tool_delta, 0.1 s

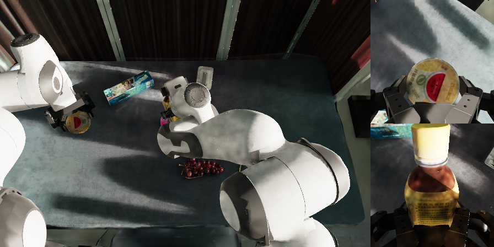R -21 994 519, -19 92 34, 88 1 47, 54. L -331 891 421, 12 97 -20, -84 -1 -55, 76. Camera 1142, 1 90 43, 100 -1 0

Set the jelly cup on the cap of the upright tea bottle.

R495492489506513486486 L495460498501503500501
